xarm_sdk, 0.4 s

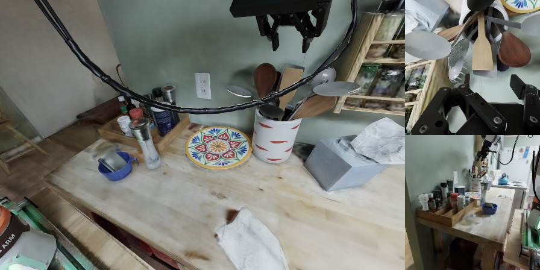R 606 -460 367, 50 -15 -85, 29 96 0, 68. Camera 104 -494 448, 68 43 -59, 48 -87 -8
arm.set_servo_cartesian([606.0, -460.1, 366.8, 179.9, 31.6, 163.1])
arm.set_gripper_position(657)

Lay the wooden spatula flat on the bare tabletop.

arm.set_servo_cartesian([637.2, -471.3, 317.0, 180.0, 31.8, 163.1])
arm.set_gripper_position(655)
